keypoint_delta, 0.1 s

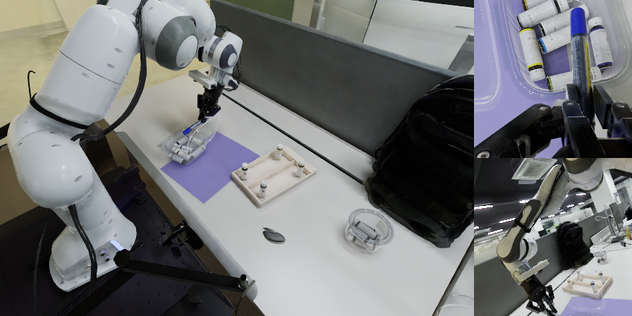R -146 631 877, -40 85 -34, -65 0 76, 17. Camera 753, 0 70 71, 100 0 0

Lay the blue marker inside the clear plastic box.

R460517472466481498488481474
